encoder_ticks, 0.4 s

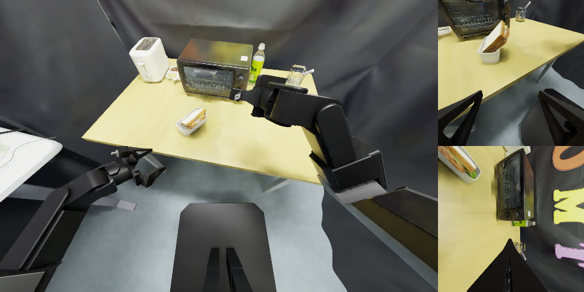R joints -33 22 31 -123 0 44 76, 560 -91 243, 87 19 -46, 48 -14 86, 0. L joints -23 -37 12 107 36 -44 -22, 406 261 70, 63 -65 -43, -72 -70 0, 99. Torso joints 80. Base. Camera 218 22 500, 50 0 -87, 0 -100 0
1674,2302,2406,653,2048,2549,2910,0,1786,1627,2181,3266,2461,1542,1798,99,80,0,0,2048

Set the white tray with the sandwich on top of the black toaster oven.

1674,2302,2406,653,2048,2549,2909,0,1786,1627,2181,3266,2461,1542,1798,99,80,20,-6,2056
